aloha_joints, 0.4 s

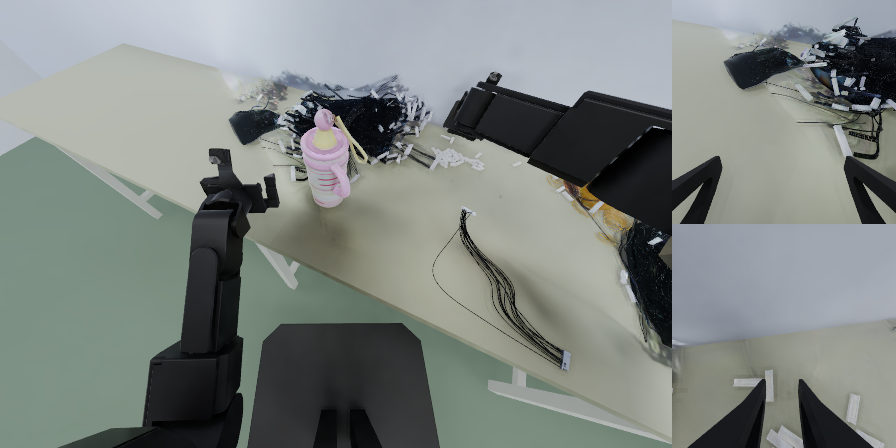R joints -67 31 79 -64 -94 -65 25, 751 -341 46, 55 -37 -74, -56 -83 0, 26. L joints -1 -4 1 114 6 1 -42, 559 218 62, 94 -1 -33, -1 -100 3, 99. Torso joints 120. Base. Camera 218 24 437, 50 0 -86, -1 -100 0
[-0.020, -0.072, 0.009, 1.982, 0.098, 0.026, -0.731, 0.99, -1.167, 0.544, 1.375, -1.124, -1.634, -1.133, 0.441, 0.26, 0.120, 0.000, 0.000, 0.000]

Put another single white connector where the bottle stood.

[-0.020, -0.072, 0.009, 1.982, 0.098, 0.026, -0.731, 0.99, -1.157, 0.625, 1.325, -1.212, -1.651, -1.248, 0.418, 0.28, 0.120, 0.000, 0.000, -0.001]
